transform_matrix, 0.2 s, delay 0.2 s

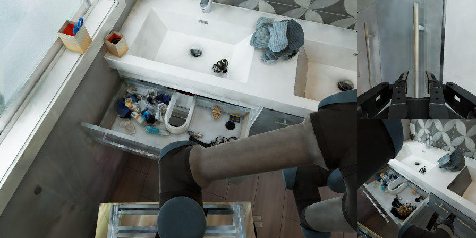R 489 -404 -83, 78 9 -61, 62 0 79, 28. Camera -12 -7 814, 41 15 -90, 31 -95 -2
matrix: -0.067 0.616 0.785 0.489 0.996 -0.001 0.086 -0.404 0.054 0.788 -0.614 -0.083; gripper: 0.028

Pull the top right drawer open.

matrix: -0.066 0.615 0.785 0.518 0.996 -0.003 0.086 -0.400 0.055 0.788 -0.613 -0.109; gripper: 0.027
